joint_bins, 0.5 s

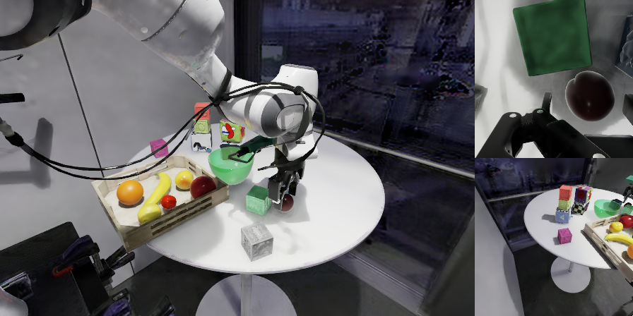R joints -39 37 25 -100 -20 133 80, 636 -196 37, 0 0 -100, 99 11 0, 75. Camera 178 -490 459, 60 64 -48, 72 -69 -1

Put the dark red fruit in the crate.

129 129 127 128 128 129 128 218
